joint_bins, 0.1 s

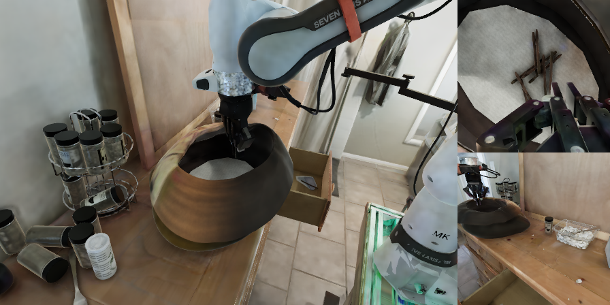R joints -29 -10 42 -130 0 117 -40, 463 88 448, -7 -14 -99, -80 60 -3, 12. Camera 240 594 789, 37 -76 -53, -88 -48 6

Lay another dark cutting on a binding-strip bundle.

129 131 128 126 126 132 130 37
